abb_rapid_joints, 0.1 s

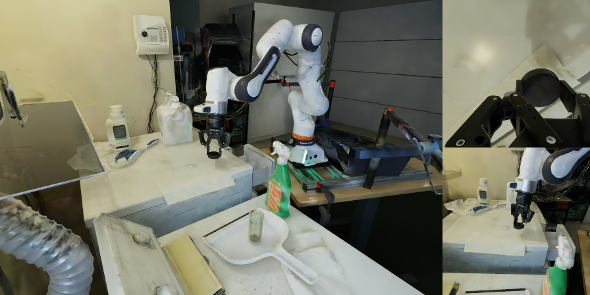R joints 12 6 13 -125 8 140 -49, 526 261 72, 8 16 -98, -92 40 -1, 50. Camera 618 1159 482, -12 -91 -39, -99 14 -1
MoveAbsJ [11.9,5.6,12.8,-124.8,8.5,140.0,-49.2], vmax, fine, tool0;
g_MoveTo 50.4;

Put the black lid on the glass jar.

MoveAbsJ [16.3,9.1,16.8,-117.2,6.1,135.1,-49.5], vmax, fine, tool0;
g_MoveTo 10.1;
